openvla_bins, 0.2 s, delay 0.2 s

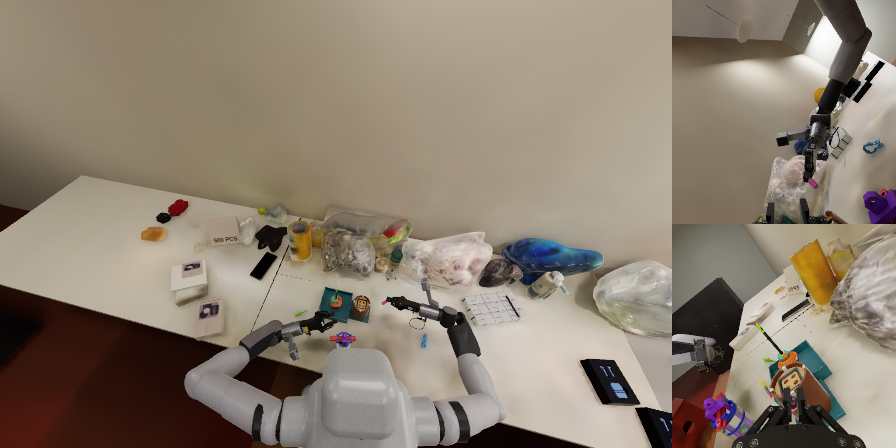R 242 347 1163, -93 -18 33, 36 -17 92, 5. L -12 391 1050, 96 -29 -3, 28 92 27, 27. Camera 1269, 2 -65 -76

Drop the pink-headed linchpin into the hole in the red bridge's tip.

118 125 116 117 111 147 0 142 119 129 106 142 129 98
